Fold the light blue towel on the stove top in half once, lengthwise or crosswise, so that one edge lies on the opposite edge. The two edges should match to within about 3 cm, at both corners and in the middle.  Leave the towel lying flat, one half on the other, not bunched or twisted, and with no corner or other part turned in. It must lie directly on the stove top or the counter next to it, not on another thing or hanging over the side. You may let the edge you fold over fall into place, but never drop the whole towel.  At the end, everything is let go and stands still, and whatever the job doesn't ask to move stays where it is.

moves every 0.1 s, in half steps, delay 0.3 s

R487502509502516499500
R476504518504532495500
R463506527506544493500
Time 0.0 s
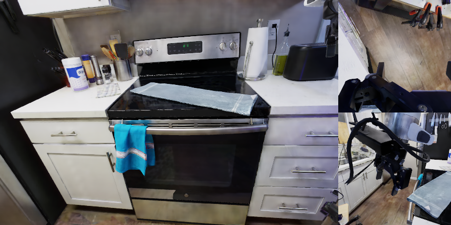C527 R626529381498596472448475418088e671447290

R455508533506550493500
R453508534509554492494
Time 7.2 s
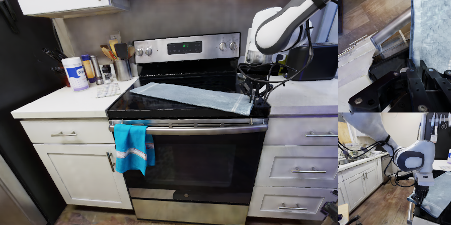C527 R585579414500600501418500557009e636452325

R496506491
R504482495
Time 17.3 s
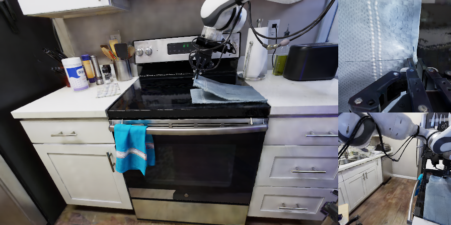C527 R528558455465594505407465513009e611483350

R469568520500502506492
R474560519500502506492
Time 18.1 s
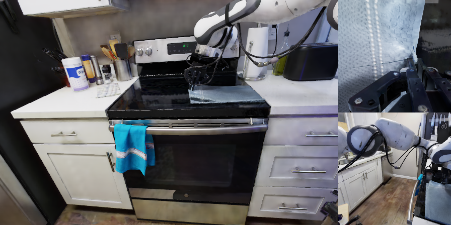C527 R524571457467594504407466513009e608492353

R490526512500502506518
R496522513498502506509
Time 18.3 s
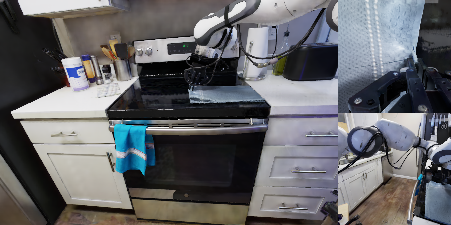C527 R522572457466594505407465513019e607492353

R499518510
R502510509
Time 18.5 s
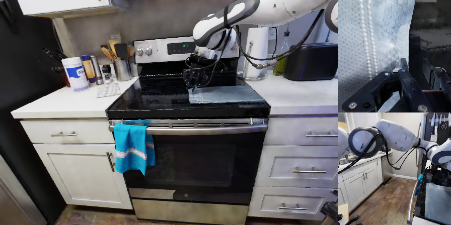C527 R521573457465593505408464513036e607493353

R502504507
hold
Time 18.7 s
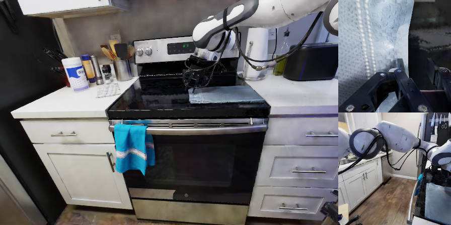C527 R521575458464593505408463515036e607494354

hold
hold
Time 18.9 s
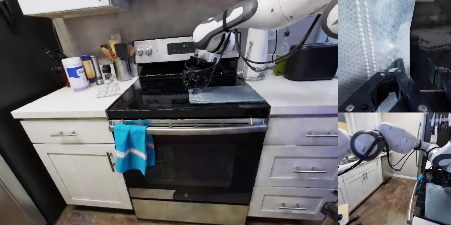C527 R521575458463593505408463515036e607495354

hold
R509466496500498500508
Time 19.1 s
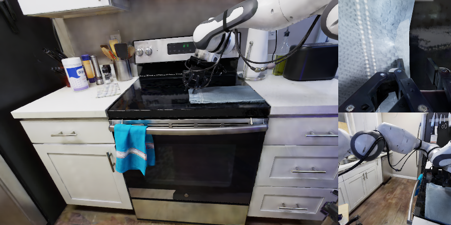C527 R521575459463593505408463515036e607495354

R518432495500498500508
R531400486500498500518
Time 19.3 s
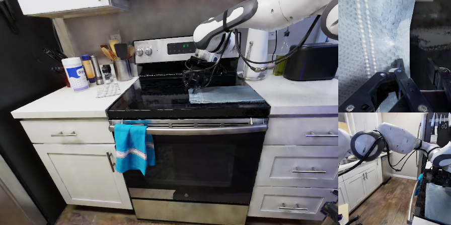C527 R521575459463593505408462514036e607495354

R546378472496500499512
R564370452495498496525
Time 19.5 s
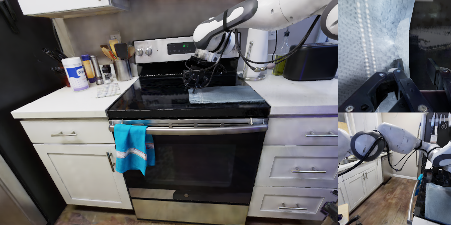C527 R521574459462592506409462514041e607495354

R580372434493500494517
R591378423494500492531
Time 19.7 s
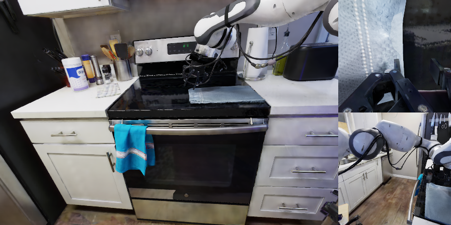C527 R521565461460591508409460513056e609492354

R598384414492500491523
R581424422493498490515
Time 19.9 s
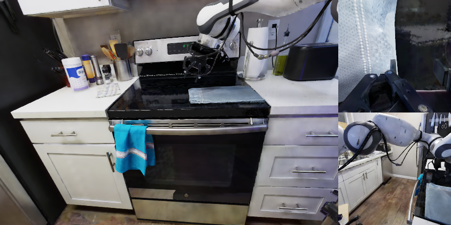C527 R524555460459591508410458513064e611486351

R563462435493498490506
R546494449495500490500
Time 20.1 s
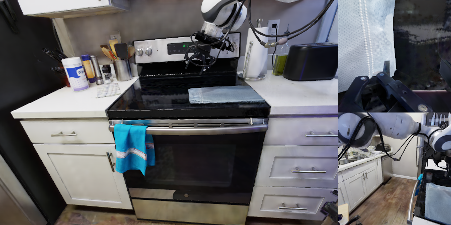C527 R528545457459591508410458513082e614479348

R536512461495500490500
R530514467496500491500
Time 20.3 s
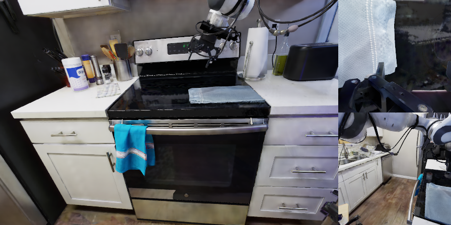C527 R532539454459591507410458513088e617474345

R529508473498500491500
R523502478498500493500
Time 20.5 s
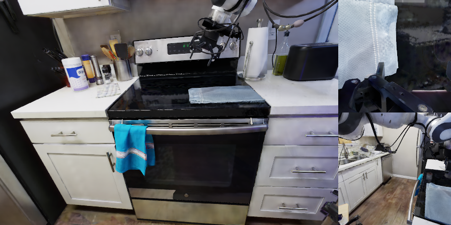C527 R533539453459591506410459513088e617472344

R520500483
R514502487
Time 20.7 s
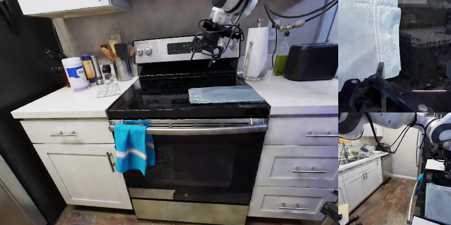C527 R534540452461592506409461513088e617471343

R508506494
R503506497
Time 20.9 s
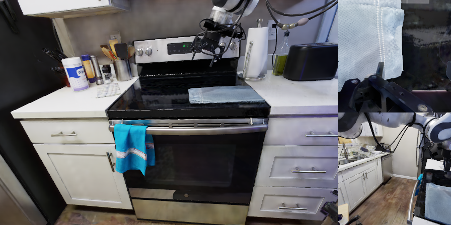C527 R535539450462592506409462513088e618470342

R498506501
R495502503
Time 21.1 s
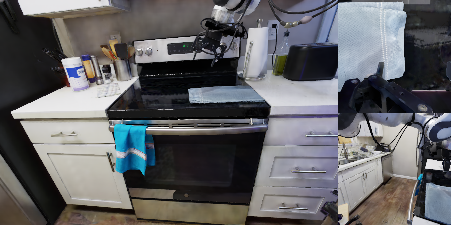C527 R536539449462593506408462513088e618469341

R495500503
R495500503
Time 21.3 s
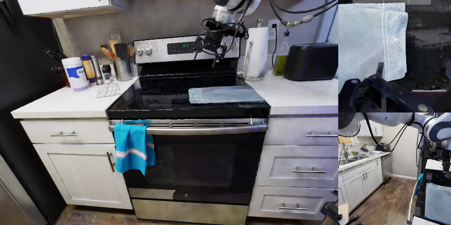C527 R537540449463593505408462513088e619469341

R496500505
R496500505
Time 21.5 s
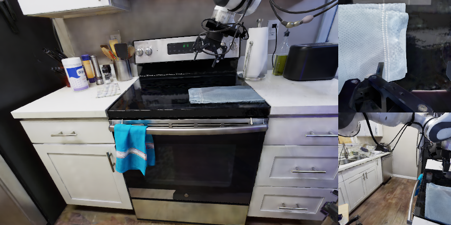C527 R537540449463593505408462513088e619469341

R496500505
R496500505
R496500505
R496500505
R496500505
R498502506
R499502504
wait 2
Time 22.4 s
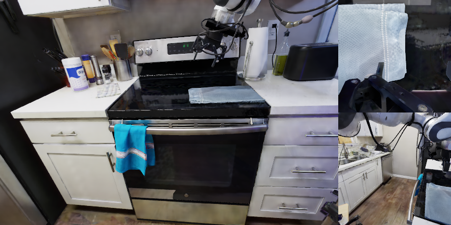C527 R536540449463593505408462513088e618469341

hold
hold
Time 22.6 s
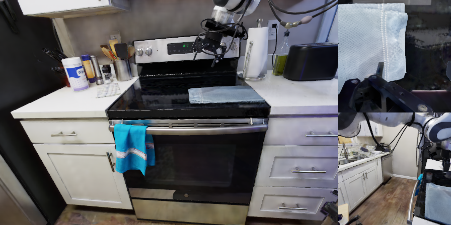C527 R536540449463593505408463513088e618469341

hold
hold
